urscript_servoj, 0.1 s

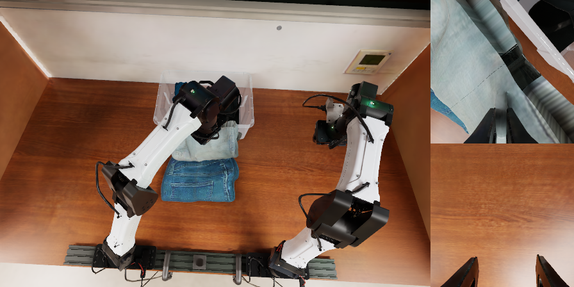R joints -20 104 107 -79 -5 -20, 370 -365 236, 24 1 -97, 2 -100 -1, 41. L joints -39 122 137 -93 -9 -85, 360 1 251, 25 -1 -97, 72 -67 19, 9. Camera -1 -30 893, 45 1 -89, 5 -100 2
servoj([-0.3536, 1.8183, 1.8698, -1.3874, -0.0952, -0.3571]) # right
rq_move(146) # right
servoj([-0.6855, 2.1321, 2.3967, -1.6161, -0.1555, -1.4897]) # left
rq_move(231) # left

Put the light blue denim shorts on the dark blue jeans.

rq_move(143) # right
servoj([-0.6952, 2.1788, 2.3758, -1.6187, -0.1492, -1.5106]) # left
rq_move(255) # left
